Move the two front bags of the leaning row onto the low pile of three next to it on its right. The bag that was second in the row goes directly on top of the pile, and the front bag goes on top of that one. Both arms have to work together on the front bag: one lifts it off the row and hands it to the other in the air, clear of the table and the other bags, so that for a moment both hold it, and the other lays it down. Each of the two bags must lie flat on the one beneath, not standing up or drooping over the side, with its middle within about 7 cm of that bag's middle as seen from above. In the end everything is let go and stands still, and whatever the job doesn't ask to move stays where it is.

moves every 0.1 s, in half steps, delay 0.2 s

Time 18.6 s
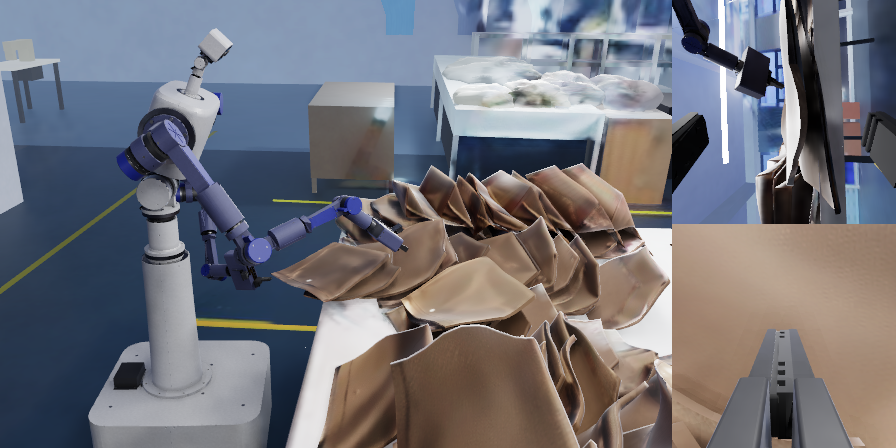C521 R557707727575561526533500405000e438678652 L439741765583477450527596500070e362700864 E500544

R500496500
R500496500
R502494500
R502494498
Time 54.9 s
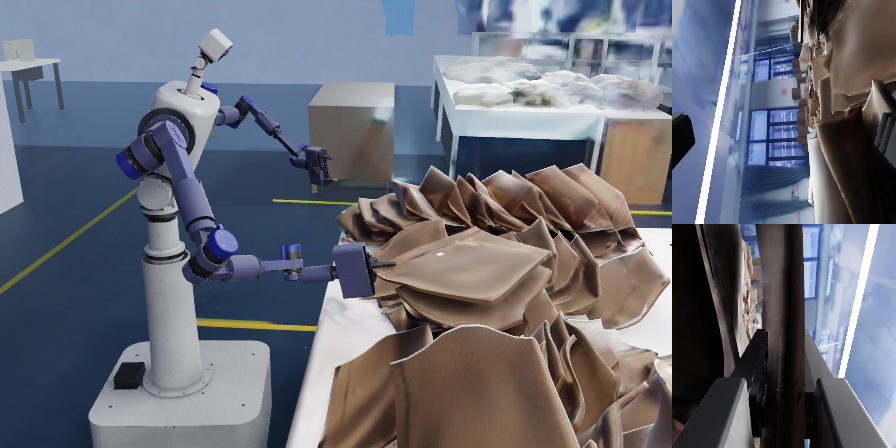C521 R539682638595480478479402498008e419661593 L500671844557490418516599499082e402626944 E500544

R500506500
R502506500
R502504500
R500504500
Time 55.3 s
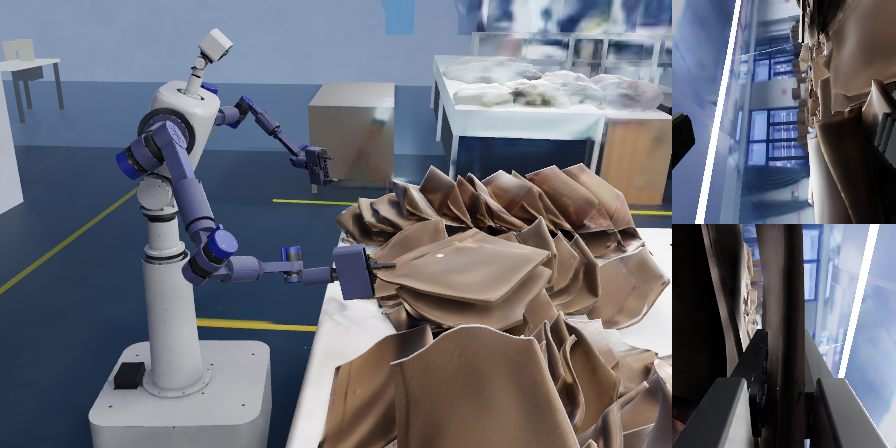C521 R539682637595479478479402499008e418661593 L500671844557490418516599499082e402626944 E500544

R500504500
R500506500
hold
R500502500500500502540
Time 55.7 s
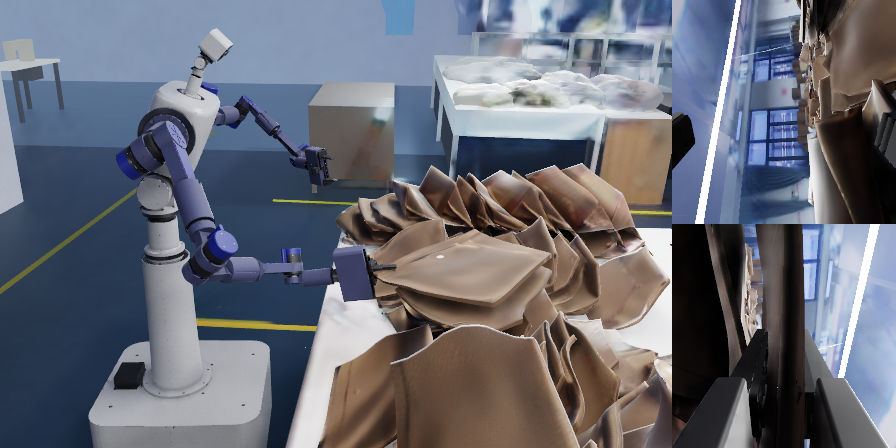C521 R539683637595479478479402499008e418661593 L500671844557490418516599499082e402626944 E500544

R502500500500500502540
R500500500500500500540
R500500500500500500528
R500500500500500500511
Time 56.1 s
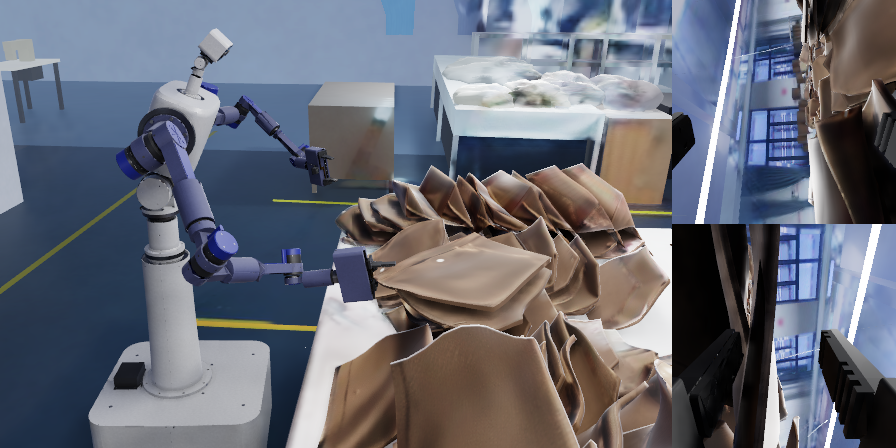C521 R539684637595480478479402499043e418662594 L500671844557490418516599499082e402626944 E500544

hold
hold
hold
hold
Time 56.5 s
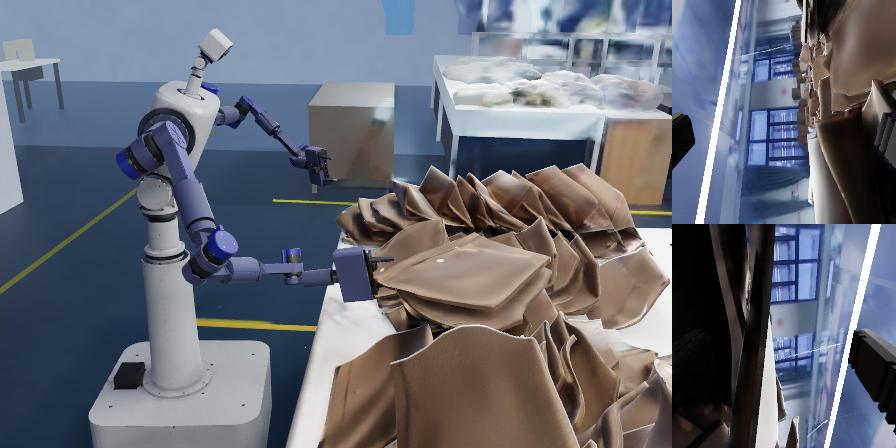C521 R539684637595480478479402499062e418662594 L500671844557490418516599499082e402626944 E500544

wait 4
R470512508e488504494
R402530526e462514488
R352540535e440520482
R374532527e450514484
R442514512e476504492
R488502500
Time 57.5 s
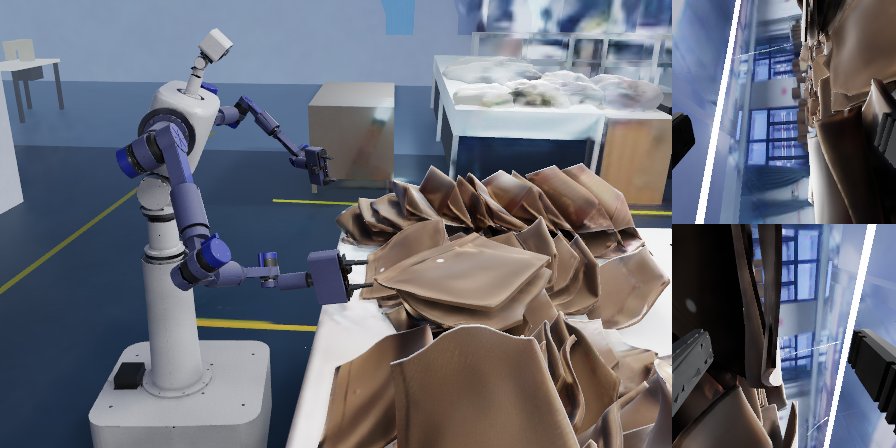C521 R519689643596480479479402498062e412664592 L500671845557490418516599499082e402626944 E500544

hold
hold
hold
hold
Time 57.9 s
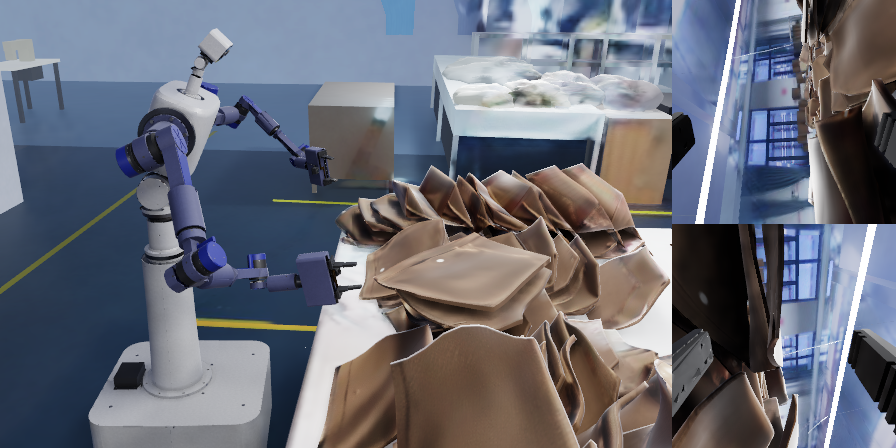C521 R514690643596480478479402498062e409665591 L500671844557490418516599499082e402626944 E500544

hold
hold
hold
hold
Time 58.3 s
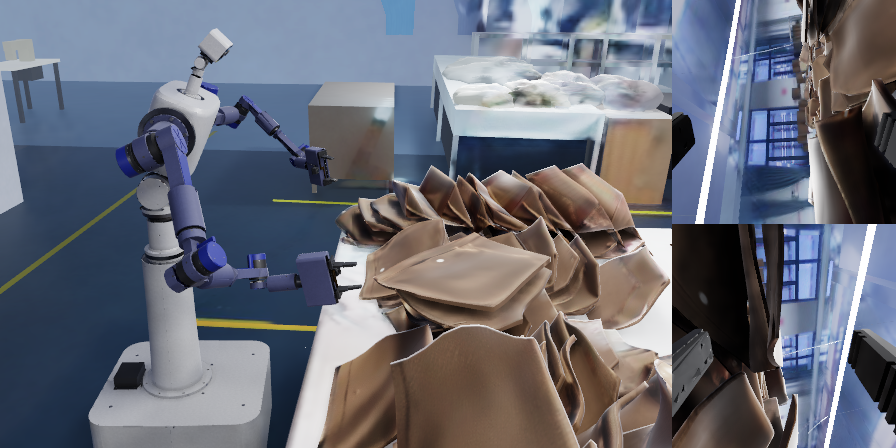C521 R514690643596480478479402498062e409665591 L500671844557490418516599499082e402626944 E500544

hold
hold
hold
hold
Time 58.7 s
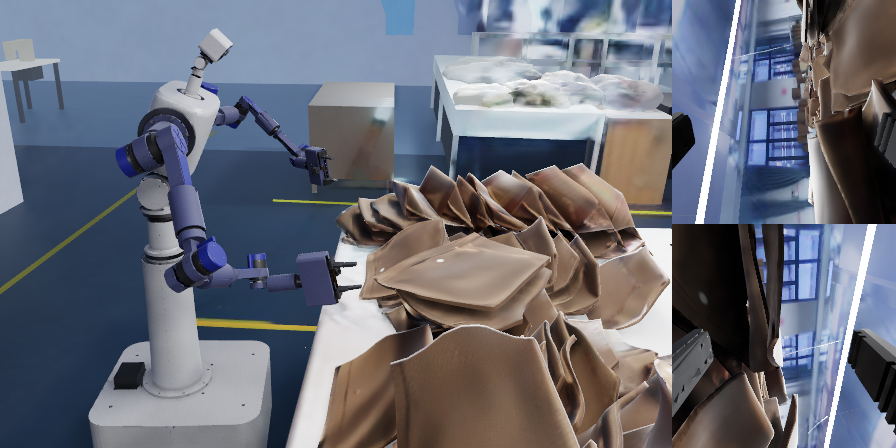C521 R514690643596480478479402498062e409665591 L500671844557490418516599499082e402626944 E500544

hold
